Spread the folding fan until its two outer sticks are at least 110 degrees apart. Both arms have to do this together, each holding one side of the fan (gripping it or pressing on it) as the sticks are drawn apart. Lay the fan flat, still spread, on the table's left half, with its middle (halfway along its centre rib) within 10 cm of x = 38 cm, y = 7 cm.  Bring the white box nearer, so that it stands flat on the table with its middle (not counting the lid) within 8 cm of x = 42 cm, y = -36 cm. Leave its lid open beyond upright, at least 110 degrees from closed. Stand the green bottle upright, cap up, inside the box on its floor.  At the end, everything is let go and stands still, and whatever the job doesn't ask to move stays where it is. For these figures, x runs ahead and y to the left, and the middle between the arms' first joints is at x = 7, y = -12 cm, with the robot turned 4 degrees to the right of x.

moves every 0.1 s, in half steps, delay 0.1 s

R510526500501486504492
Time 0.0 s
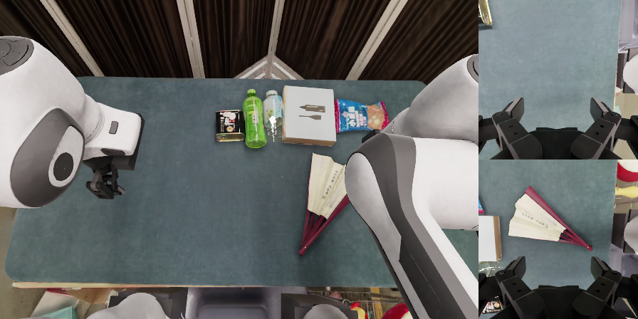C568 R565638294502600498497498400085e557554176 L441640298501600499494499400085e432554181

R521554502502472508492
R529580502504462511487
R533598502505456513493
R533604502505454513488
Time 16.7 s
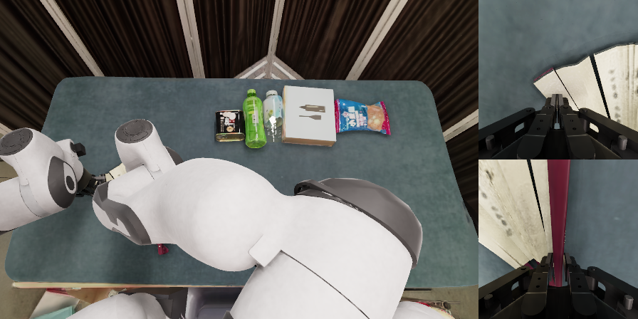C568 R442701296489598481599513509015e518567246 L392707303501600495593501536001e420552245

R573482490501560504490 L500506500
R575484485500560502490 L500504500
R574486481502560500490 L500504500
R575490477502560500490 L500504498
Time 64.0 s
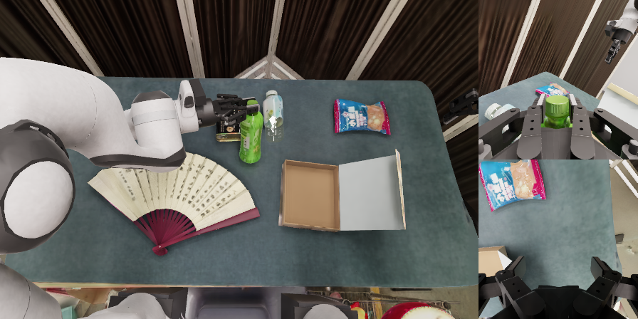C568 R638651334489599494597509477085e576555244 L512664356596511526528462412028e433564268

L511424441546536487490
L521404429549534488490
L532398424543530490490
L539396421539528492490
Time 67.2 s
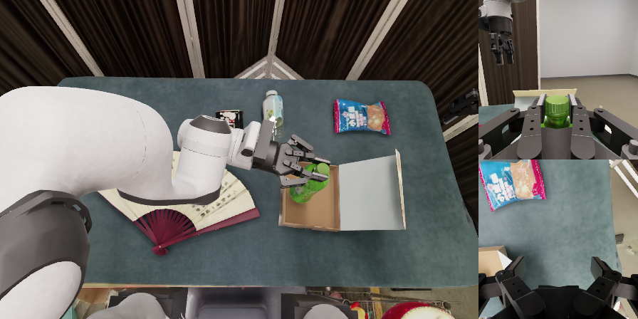C568 R638651334489599494597509477085e576555244 L551650304597504476476498403028e445556256

L523470524502502491490
L516478517501502494490
L506488511
L499496504
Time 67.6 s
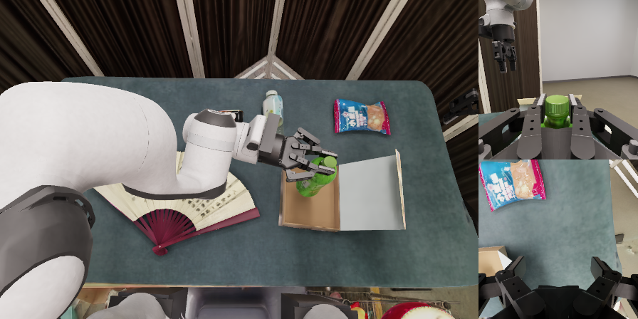C568 R638651334489599494597509477085e576555244 L555646307597501475475501403028e445557257

L496500499
L495500495
L495498495
L495496495
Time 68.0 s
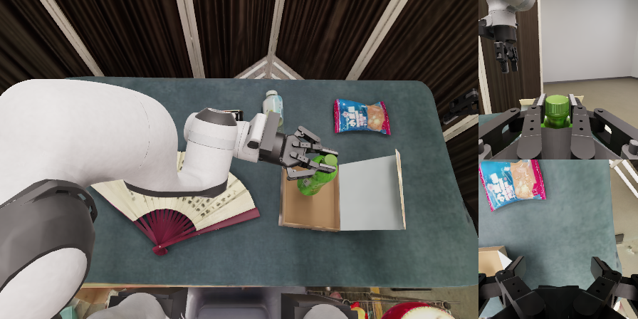C568 R638651334489599494597509477085e576555244 L555646307597500476476500403028e445558258

L495496495
L497498494
L497498494
L497500494
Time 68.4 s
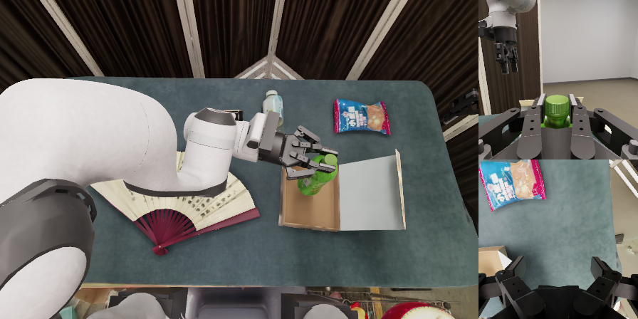C568 R638651334489599494597509477085e576555244 L555646307597500475475500403028e445558258

L497500494
L497500496
L497498496
hold
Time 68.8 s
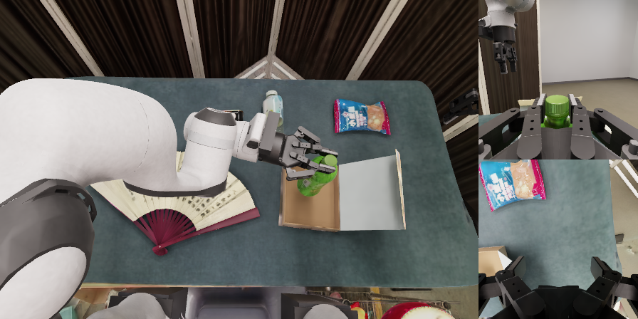C568 R638651334489599494597509477085e576555244 L555646307597500475475500403028e445558259

L498524498500500498490
L498550498
L498570500499500496490
L501584504501498494490
L502578508503498493490
L504566511503498495490
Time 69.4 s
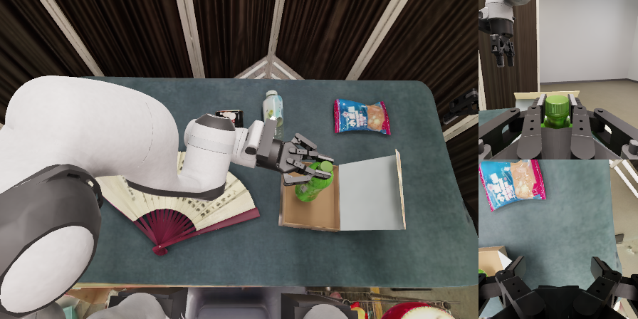C568 R638651334489599494597509477085e576555244 L554653305597499474474498403028e445561262

L507550513505498495490
L509538515506500497490
L511528514506500497490
L509522513506500499490
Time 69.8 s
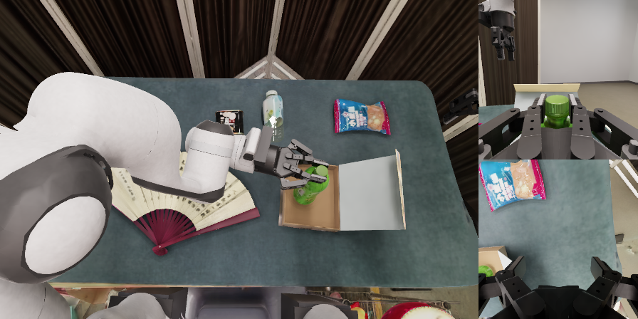C568 R638651334489599494597509477085e576555244 L553659305597497475475497403028e444564267

L508520511506500499527
L508518509506500499527
L508518509506500499527
L505524507506498501518
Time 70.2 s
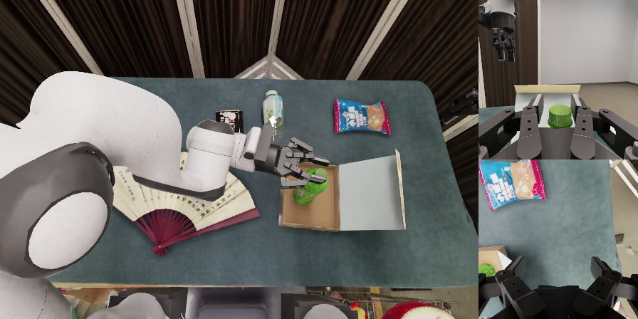C568 R638651334489599494597509477085e576555244 L554658306597496475475498403041e444565268

L505528503504498501509
L504528501
L504524501
L503514504
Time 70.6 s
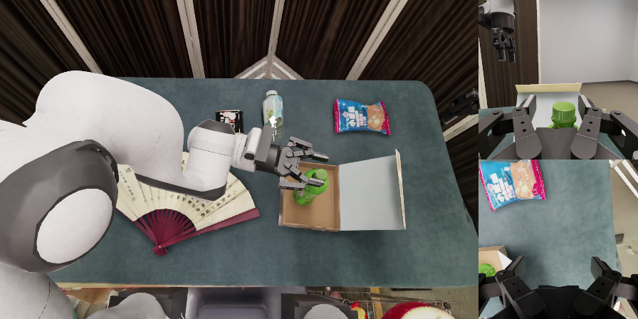C568 R638651334489599494597509477085e576555244 L554660306597496475475500403055e445566269

L503506504
L501502504
hold
hold
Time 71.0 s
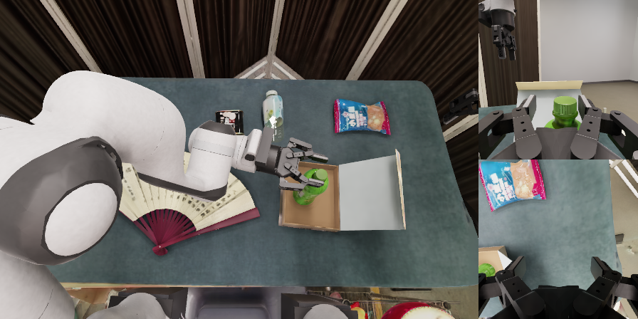C568 R638651334489599494597509477085e576555244 L554662307597496475475500403055e445567271

L474480505500500502510
L447464512500500502510
L424448517500500502517
L403434515498502500510
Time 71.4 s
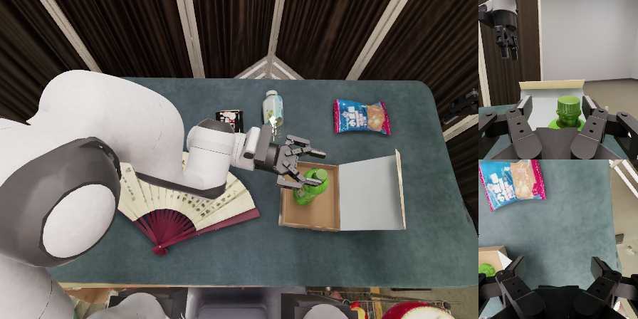C568 R638651334489599494597509477085e576555244 L552661309597497476476501403067e444566269

L394428509496502501517
L393426503494504501510
L423444491494504501507
L452462483494504501500
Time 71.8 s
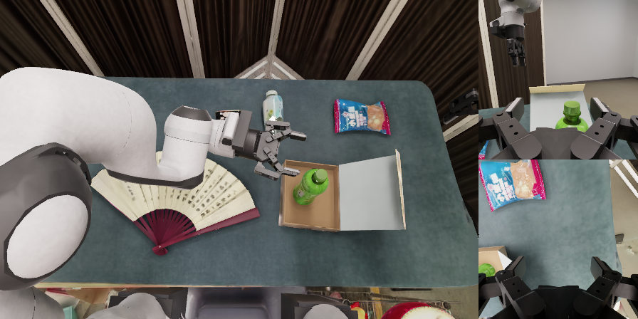C568 R638651334489599494597509477085e576555244 L540653314597498477477503403085e440561264

L475478476494504499500
L486486472492506500500
L489490476492506500500
L489490478492506500500
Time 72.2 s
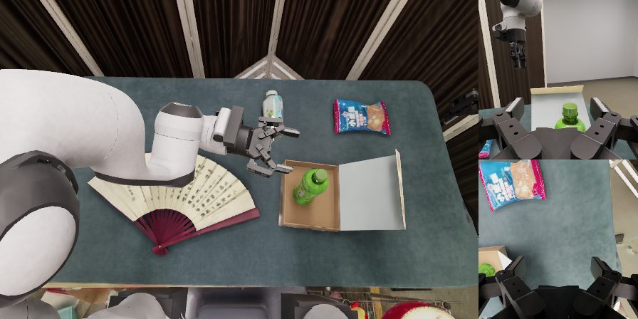C568 R638651334489599494597509477085e576555244 L536650314597498477477502403085e439559261

L489490484494504499500
L490490490
L491494496
L494496499
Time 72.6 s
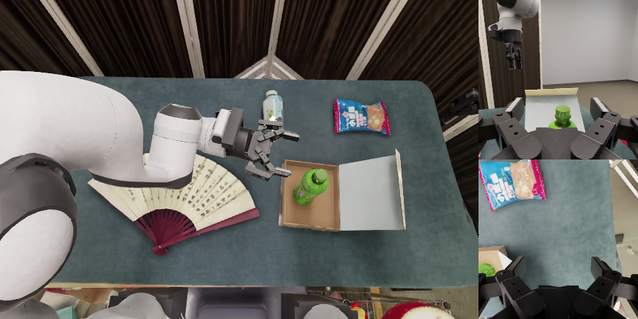C568 R638651334489599494597509477085e576555244 L535649312597497475475500403085e439558260

hold
hold
hold
hold
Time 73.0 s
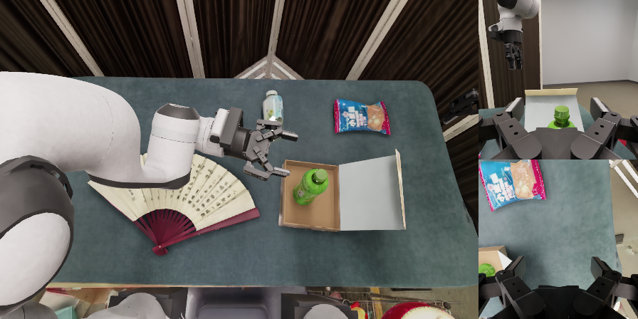C568 R638651334489599494597509477085e576555244 L535649312597497475475499403085e439558259

hold
hold
hold
hold
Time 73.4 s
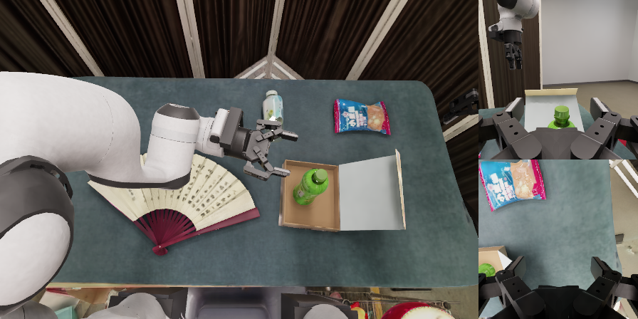C568 R638651334489599494597509477085e576555244 L535649312597497475475499403085e439558259

hold
hold
hold
hold
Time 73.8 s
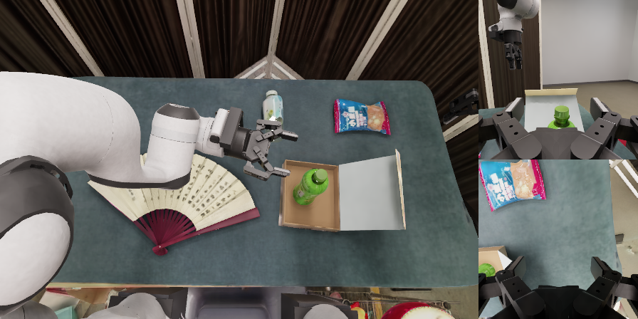C568 R638651334489599494597509477085e576555244 L535649312597497475475499403085e439558259

hold
hold
hold
hold
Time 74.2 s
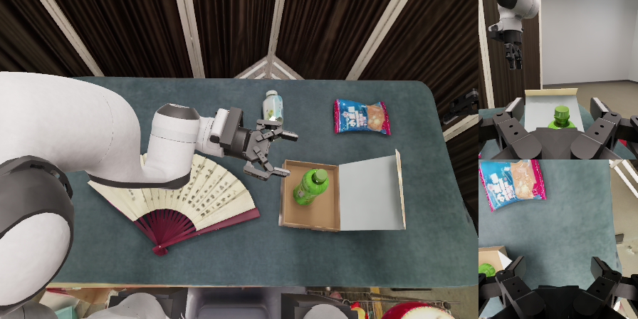C568 R638651334489599494597509477085e576555244 L535649312597497475475499403085e439558259

done
